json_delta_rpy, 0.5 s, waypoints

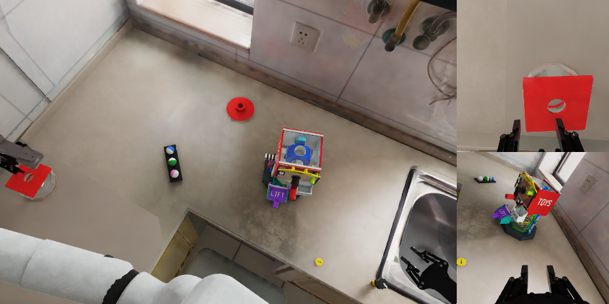R 380 -338 215, 40 87 -28, 86 -25 45, 26. L 117 763 120, 0 0 -100, -99 -13 0, 48. Camera 99 26 1024, 36 19 -91, 47 -88 0

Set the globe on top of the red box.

{"right": {"position": {"x": 0.1, "y": 0.0, "z": 0.1}, "grip": 0.35}, "left": {"position": {"x": -0.5, "y": -0.5, "z": -47.7}, "rotation": {"roll": 0.0, "pitch": 0.0, "yaw": -0.1}, "grip": 0.70}}
